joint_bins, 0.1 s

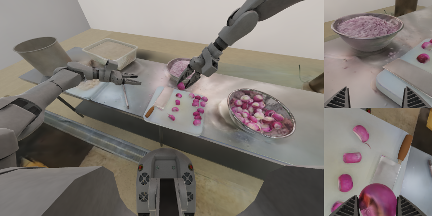R joints 77 -37 -149 -84 -8 54 10, 513 -95 219, 2 49 -87, 3 87 49, 51. L joints 12 57 43 -68 -42 3 -62, 638 204 158, 38 -80 -47, -91 -42 0, 75. Base. Head 0 54. Camera 51 26 626, 58 0 -81, 0 -100 -1

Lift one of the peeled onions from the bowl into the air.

128 128 128 128 128 128 127 97 128 128 128 128 128 128 128 159 128 128 128 128 128
